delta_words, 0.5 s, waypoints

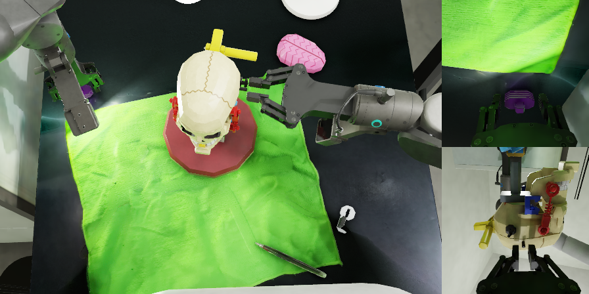R 47 664 298, -99 0 16, -16 7 -98, 14. L -262 870 386, -2 100 0, -93 -2 -38, 54. Camera 891, 0 95 31, 100 0 0

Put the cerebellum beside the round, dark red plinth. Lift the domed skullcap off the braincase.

R left 8 down 2 away 1 tipaway 0 close 1 L right 1 down 9 tipaway 0 close 1
